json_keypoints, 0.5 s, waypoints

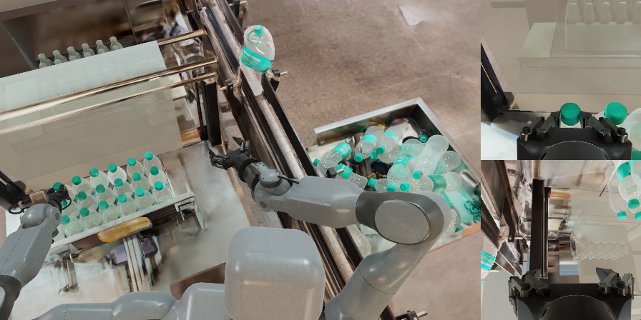R 540 105 323, 76 51 -40, -56 83 0, 89. L 464 701 105, 72 34 -61, 43 -90 0, 30. Camera -127 5 1296, 53 3 -85, 6 -100 0
{"right": {"points": [448.7, 43.7, 371.6, 570.2, 59.9, 323.2, 509.2, 150.4, 323.4]}, "left": {"points": [378.1, 659.5, 178.2, 474.7, 678.1, 105.1, 453.2, 722.9, 105.1]}}

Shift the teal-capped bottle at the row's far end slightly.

{"right": {"points": [449.0, 44.2, 372.0, 570.3, 60.2, 322.8, 509.0, 150.8, 322.9]}, "left": {"points": [374.6, 656.4, 174.5, 478.6, 662.8, 102.8, 443.9, 734.4, 103.2]}}
